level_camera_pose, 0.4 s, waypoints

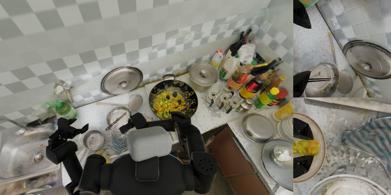R -58 1233 420, 4 100 8, -54 -4 84, 33. L -445 1057 417, 30 58 76, 93 -1 -36, 92. Camera 1290, 0 87 50, 100 0 0
R485808355504600508446496584033 L389764354530558576593499464092

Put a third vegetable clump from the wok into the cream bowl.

R485810355505600508446496584052
